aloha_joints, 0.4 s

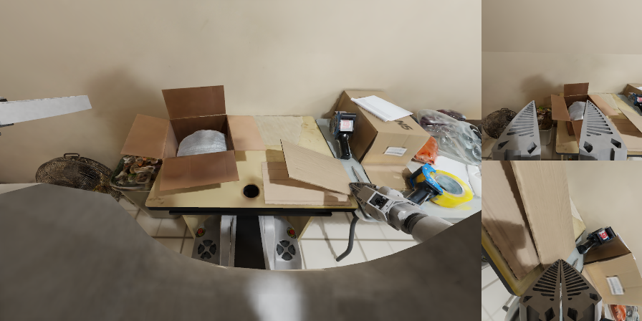R joints -154 -57 24 -131 -1 -20 -7, 160 -393 12, 85 2 -53, 47 -49 73, 0. L joints 139 8 -139 -167 -141 65 3, 15 338 416, 94 1 -35, 2 -100 2, 119. Base. Head 0 45. Camera -240 24 550, 70 1 -71, 1 -100 0
[2.423, 0.143, -2.426, -2.920, -2.459, 1.140, 0.053, 0.99, -2.696, -0.989, 0.424, -2.282, -0.022, -0.351, -0.128, 0.00, 0.000, 0.000, 0.000, 0.000, 0.790]

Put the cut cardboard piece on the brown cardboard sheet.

[2.423, 0.143, -2.426, -2.920, -2.459, 1.140, 0.053, 0.99, -2.760, -0.930, 0.446, -2.303, -0.076, -0.313, -0.126, 0.00, 0.000, 0.000, 0.000, 0.000, 0.790]
